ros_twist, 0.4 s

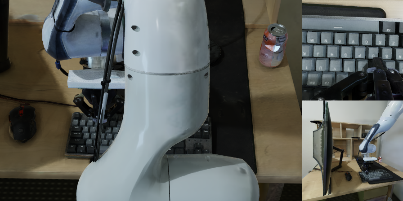R 415 171 46, -35 1 -94, -1 100 1, 0. Camera -409 3 985, 70 4 -71, 5 -100 0

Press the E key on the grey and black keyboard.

twist: {linear: {x: -0.042, y: 0.029, z: -0.002}, angular: {x: 0.00, y: 0.00, z: 0.00}}
gripper: {position: 0.000}
